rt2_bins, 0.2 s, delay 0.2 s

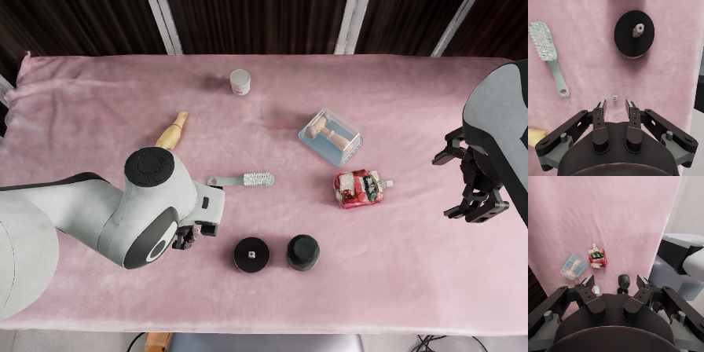R 444 -334 269, 0 26 -97, -100 -1 0, 85. L 449 131 53, 0 1 -100, -99 15 0, 40. Camera 224 -40 862, 39 1 -92, -3 -100 -2

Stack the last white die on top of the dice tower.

0 128 128 128 128 128 128 0 126 130 123 128 128 128 135
